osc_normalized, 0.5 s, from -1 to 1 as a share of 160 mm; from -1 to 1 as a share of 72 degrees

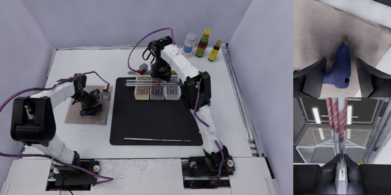R 427 -135 90, -1 0 -100, 100 -5 -1, 6. L 299 262 24, 6 -33 -94, -97 -25 3, 53. Camera -98 -26 857, 48 0 -88, -4 -100 -2

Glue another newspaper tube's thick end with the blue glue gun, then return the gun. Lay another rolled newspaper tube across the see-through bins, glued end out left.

[0.000, 0.003, -0.021, -0.006, 0.005, 0.001, 0.92, 0.004, 0.032, 0.169, 0.000, 0.000, 0.000, -0.24]
